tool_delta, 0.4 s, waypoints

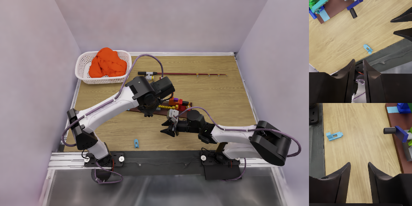R 48 842 326, -93 30 19, 19 0 98, 32. L -33 701 350, 5 94 35, 81 17 -57, 16. Camera 938, 0 87 49, 100 -1 0

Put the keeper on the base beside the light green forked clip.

R500500500500500500501 L466517499512510437499
